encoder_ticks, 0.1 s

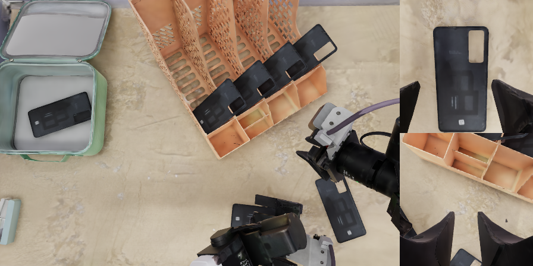R joints 6 81 63 -34 -33 -36, 342 -193 172, 45 60 -66, 80 -60 1, 28. L joints -66 117 80 -18 16 25, 165 -153 44, -4 -61 -79, -99 11 -3, 88. Camera 299 1 713, 13 2 -99, -1 -100 -2
2112,2974,2770,1662,1669,1636,28,1297,3384,2963,1844,2231,2335,88

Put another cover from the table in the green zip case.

2112,2974,2770,1662,1669,1636,28,1296,3397,2953,1856,2227,2329,88
